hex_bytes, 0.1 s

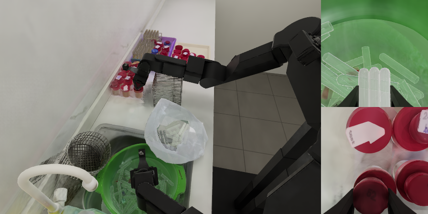R -123 669 797, -34 94 6, 18 0 98, 35. L -69 772 341, -8 85 51, 99 1 14, 32. Camera 749, 0 73 69, 100 0 0

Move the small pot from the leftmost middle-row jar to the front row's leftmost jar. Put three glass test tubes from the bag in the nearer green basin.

7FF7FA7FD800800800C0B7F4802811800800800BD7
